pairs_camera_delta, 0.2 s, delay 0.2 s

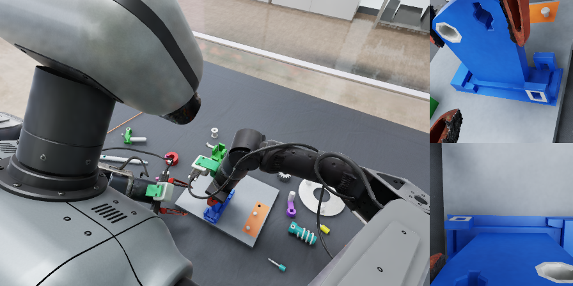R 11 131 682, -24 51 82, 50 -66 56, 71. L -80 153 682, 90 29 33, -18 93 -32, 63. Camera 696, 0 -66 -76

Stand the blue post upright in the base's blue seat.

R: position x=-5 y=-1 z=-3 rotation rx=+0.4 ry=-0.4 rz=-0.2 grip=+13 | L: position x=-74 y=-24 z=+23 rotation rx=-3.7 ry=-2.5 rz=+6.1 grip=-35
